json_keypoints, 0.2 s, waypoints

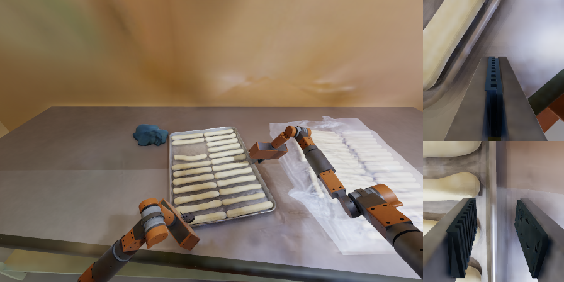R 718 -239 61, 32 26 -91, 17 -96 -21, 28. L 349 91 63, 21 -23 -95, -73 -68 0, 0. Base. Camera 57 0 730, 78 1 -63, 0 -100 0
{"right": {"points": [679.5, -270.2, 170.4, 714.3, -215.7, 66.5, 722.7, -261.9, 56.2]}, "left": {"points": [323.6, 118.3, 177.0, 341.6, 83.7, 63.0, 356.2, 97.3, 62.9]}, "base": [0.0, 0.0, 0.000]}

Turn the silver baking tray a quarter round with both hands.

{"right": {"points": [684.7, -266.1, 160.7, 720.6, -211.5, 57.2, 728.9, -257.5, 47.0]}, "left": {"points": [324.6, 119.5, 162.9, 342.2, 85.6, 48.7, 356.8, 99.2, 48.6]}, "base": [-0.1, 0.0, 0.001]}
